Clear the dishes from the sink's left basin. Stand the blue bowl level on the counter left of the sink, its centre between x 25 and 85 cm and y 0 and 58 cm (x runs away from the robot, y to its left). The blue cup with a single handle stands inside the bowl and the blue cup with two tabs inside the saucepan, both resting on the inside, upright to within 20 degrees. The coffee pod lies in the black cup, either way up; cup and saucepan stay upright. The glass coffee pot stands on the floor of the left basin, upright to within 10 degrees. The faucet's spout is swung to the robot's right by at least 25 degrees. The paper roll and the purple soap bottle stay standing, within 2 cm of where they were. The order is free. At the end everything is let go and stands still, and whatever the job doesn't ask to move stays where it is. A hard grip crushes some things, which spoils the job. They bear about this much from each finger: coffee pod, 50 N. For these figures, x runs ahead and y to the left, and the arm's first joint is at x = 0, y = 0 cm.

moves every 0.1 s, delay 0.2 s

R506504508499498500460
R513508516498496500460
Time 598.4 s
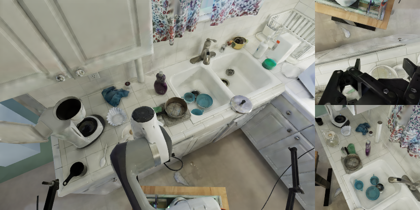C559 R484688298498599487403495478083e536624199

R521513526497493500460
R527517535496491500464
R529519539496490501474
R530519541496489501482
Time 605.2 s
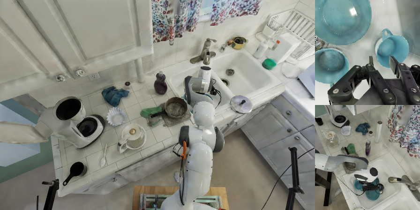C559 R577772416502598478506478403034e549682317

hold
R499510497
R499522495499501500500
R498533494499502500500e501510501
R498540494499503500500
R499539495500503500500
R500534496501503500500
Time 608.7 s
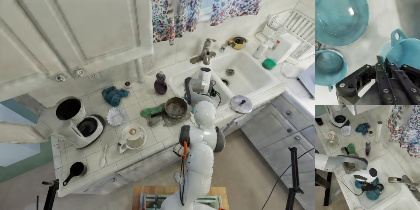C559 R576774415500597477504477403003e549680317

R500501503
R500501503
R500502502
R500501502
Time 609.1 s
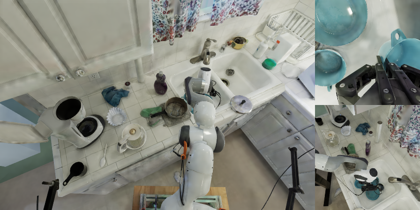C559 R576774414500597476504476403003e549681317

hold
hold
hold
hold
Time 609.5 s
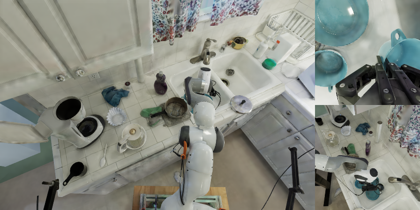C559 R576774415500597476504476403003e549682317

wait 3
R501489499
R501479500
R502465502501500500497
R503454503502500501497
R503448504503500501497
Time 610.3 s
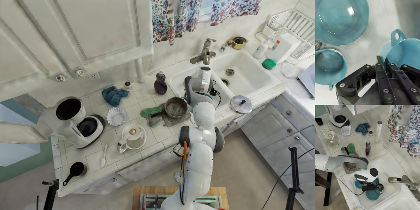C559 R576772416500597477504477403003e549682317

R503446503503501501497
R501446501503502502497
R499448500503502502497
R496450497502503503497
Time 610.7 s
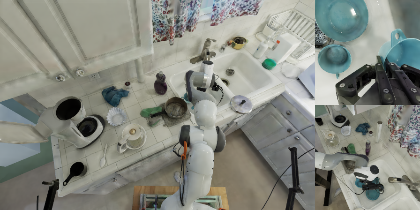C559 R576758418501598480504480402003e549677316

R492451495502504504497
R487452492501505504497
R484452489500505504497
R479454486499506504497
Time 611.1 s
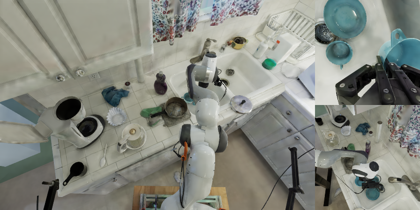C559 R576744418501598482503482402003e549671314

R475455484499507504497
R471458483498508503497
R468460480497508503497
R464465478497509503497
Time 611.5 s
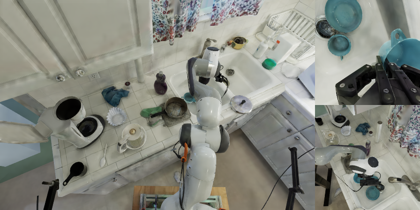C559 R572730417498598482500482402003e547665312

R461470477497510503497
R457478475497511502497
R454484474497511502497
R452493473497511502497
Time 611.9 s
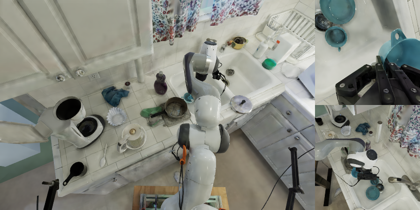C559 R562720413496598481494481402003e544658310

R451499473498511501497
R452507474499511500497
R453511475500511500497
R456517475500510500497
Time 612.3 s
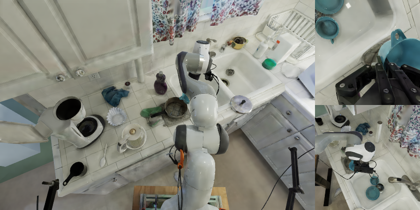C559 R549717409494597478487477404003e540650306

R459521475501509500497
R472516480501507501497
R481520483501506501497
R489522487502506501497
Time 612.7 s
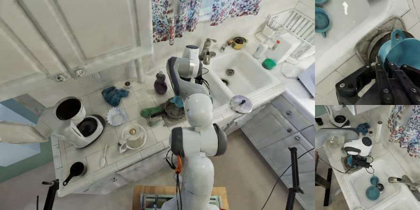C559 R536722405494597477481476405003e535644302

R492523490502505501497
R493522491502505501497
R493519492502504501497
R494514494502504502497
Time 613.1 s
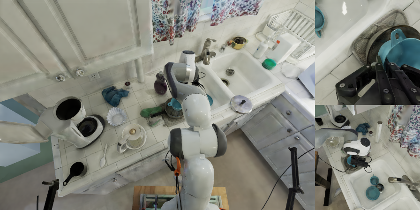C559 R533729403494597477479476405003e534642301

R494511495502504502497
R494508496502504502497
R495508496502504501497
R495509497502504501497
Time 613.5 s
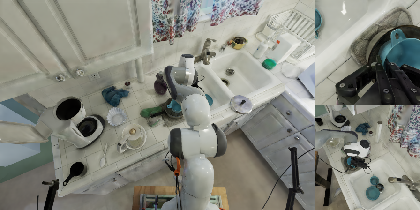C559 R533734402494597477478476405003e534642301

R495510497502503501497
R495507497502503501497
R495505498502503501497
R495503498502503501497
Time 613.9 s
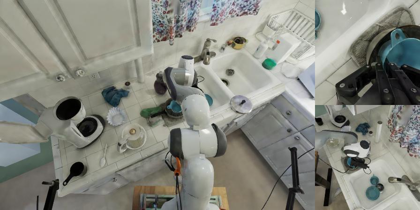C559 R533736401494597477478476405003e534642301

R495502499502503501497
R495502499502503501497
R495502498502503501497
R496502497502503501497
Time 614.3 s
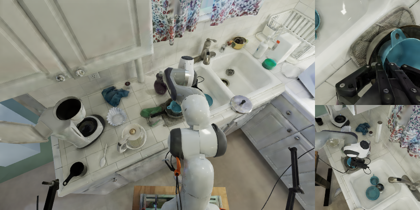C559 R533737401494597477478476405003e534642301

R497500496501502501515
R498499496501502501515
R499499497500501501513
hold
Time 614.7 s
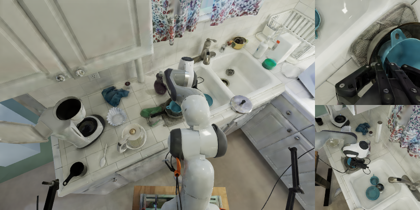C559 R532738401492597479476478406009e534641300

hold
hold
hold
hold
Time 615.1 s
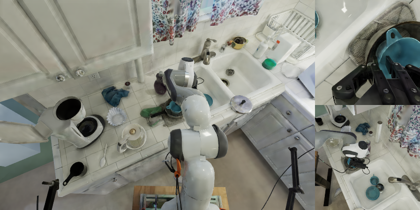C559 R532737401492597479475477406018e534640299

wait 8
R500490504
R501480506
R508472511500500499517
R515468514500502499517
R526477519500504498514
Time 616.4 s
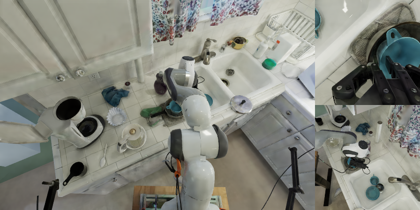C559 R532735402492598480475478406019e534641299

R535490523500506498505
R540506526501508497500
R541517527501509497500
R538526525501510496500
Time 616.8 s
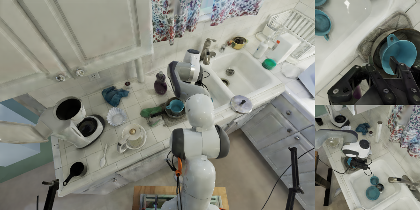C559 R539726406492598483472481406035e536642300

R535530525501511496500
R532533524502512495500
R530535524503513495500
R529537522504514495500
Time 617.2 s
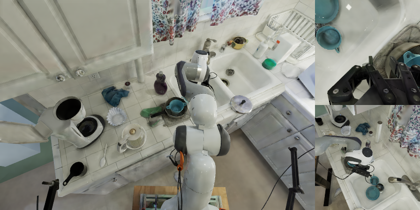C559 R551732411492598484463483409035e540648305

R528538521504514495500
R528538519504514495500
R528538518504514496500
R527539518504514496500
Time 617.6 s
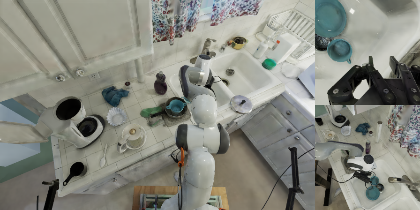C559 R560743416495599488450487414035e542654308

R527539517504514496500
R527540517504514495500
R527540517504514495500
R526539517505513495500
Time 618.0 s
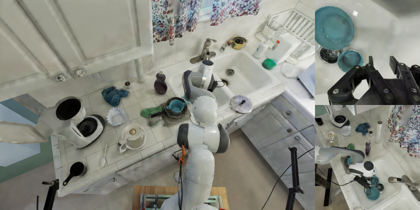C559 R569754419497600492439492421035e545660311

R524536517505512496500
R520529514504510497500
R517524513503509497500
R514519512503508497500
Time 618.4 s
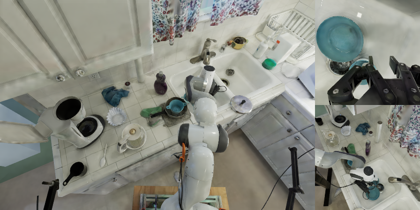C559 R576765422500600496429497429035e546666313

R512517511503507497500
R510515510503506497500
R508513508502504498500
R508512508502504498500
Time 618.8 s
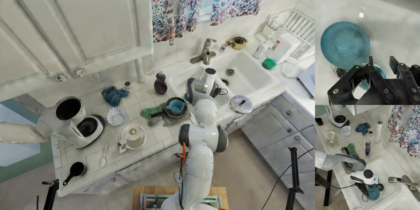C559 R580770424501600499424500435035e548670314

R508511507502504498500
R508511507502504498500
R507512507501503498500
R505510506501502498500
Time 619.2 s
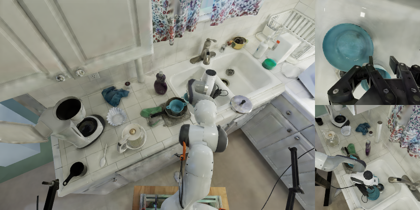C559 R582772425502600500422501438035e548672315

R504507506
R503505505
R502504505
R502504504
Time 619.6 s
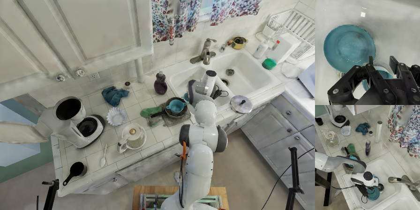C559 R583774425502600501421502439035e549673315

R502504504
R502504503
R501503503
R499502502
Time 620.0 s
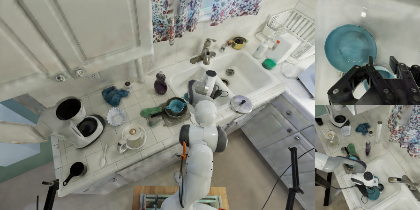C559 R584774426502600501421502439035e549674315

hold
hold
hold
hold
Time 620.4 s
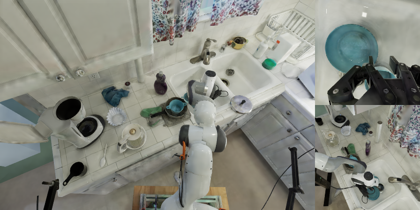C559 R584775427503600501420503439035e549675316

R501499499
hold
hold
hold
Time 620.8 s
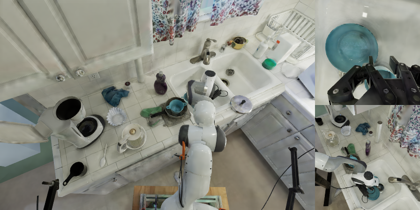C559 R584775427504600501420504439035e548675316

hold
R500511499500501500500
R500522500500502500500
R500533501500503500500
R500541503500503500500
R501539504
R502535505
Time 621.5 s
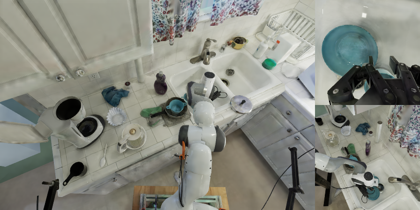C559 R584780426503600500419503441035e548678316

R503526506
R503519506
R504510506
R504505505
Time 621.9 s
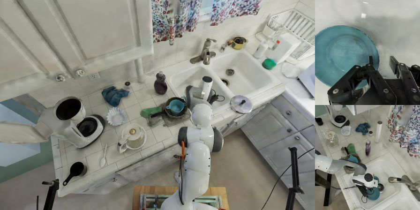C559 R583791426504600500419503442035e549685317

R503502504
R503501503
R502501502501501501465
R502502502501501501465
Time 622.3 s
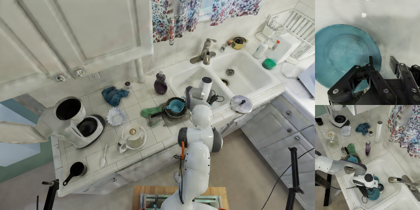C559 R584792427504600500419503442035e549687318

R502502501501501501469
R501502501500500500478
R499503500500500500485
R499505498500500501485
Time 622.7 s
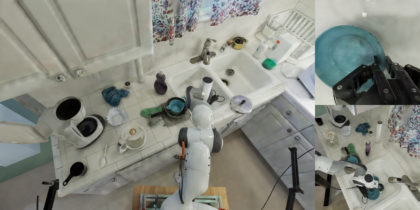C559 R585792427504600501418504442015e549688318

R499505498499500501486
R499505498
R499499498
R498493497
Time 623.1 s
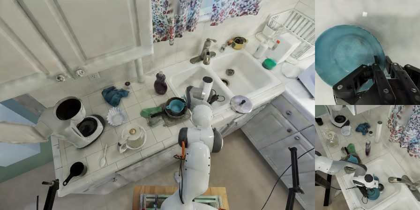C559 R585791428504600502418504443014e549688318

R498483496
R498473496
R498464495
R497458492498500501488
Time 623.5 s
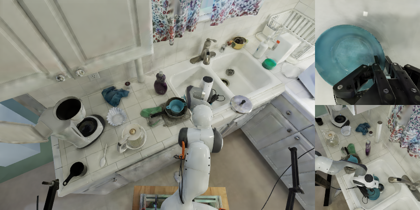C559 R585790429504600503418505443013e549687318

R496459490497499501489
R495462486496499501492
R494474484495499501500
R495484484496499501500
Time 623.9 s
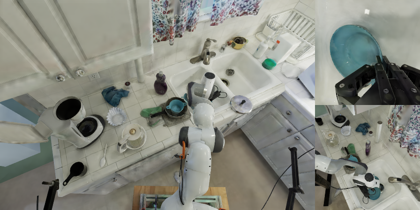C559 R586780431504600505418506443004e549683317

R495489486496499500500
R495491487497499500497
R495490488497499500497
R495489489
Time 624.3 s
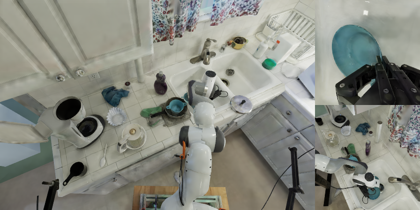C559 R586778430504600503418505443003e549681317

R496489490
R497492490
R499498491
R501502493
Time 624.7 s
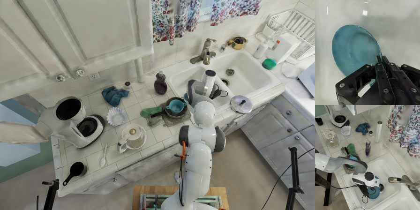C559 R584775429503600503418504443003e549678316

R503505496
R503504499
R503502502
R502500504
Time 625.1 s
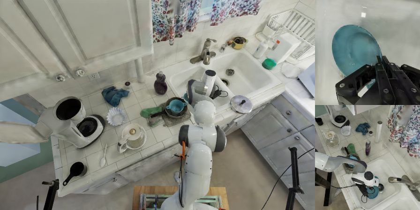C559 R584775426503600500418503443003e548675316

R502500504
R502500504
R502500504
R502500504
R501500504
R501501504
R500502503
R500502503
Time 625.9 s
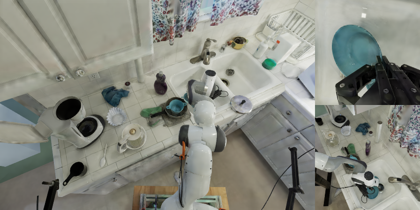C559 R584775426503600500418503443003e548675316

R500503502
R500503502
R500503502
R501502501
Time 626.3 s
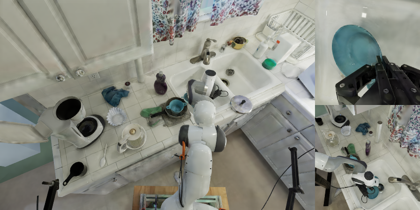C559 R584775427503600501418503442003e548676316

hold
hold
hold
hold
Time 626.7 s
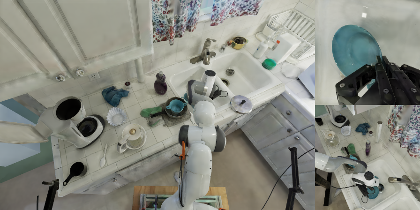C559 R584775427504600501418504442003e548676316

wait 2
R498489499
R497479498501499500497
R491466495503497500497
R486456490504495500497
R478453481505493500497
R472453473505491500497
R467456467505490499497
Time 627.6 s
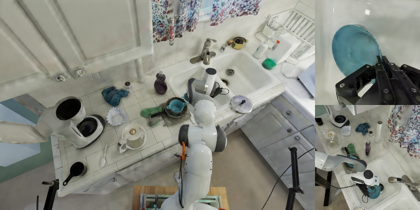C559 R584768430505600506420508441003e547671314

R465458462506489499497
R463461459507488499497
R462462457507487499497
R462463456507487498497
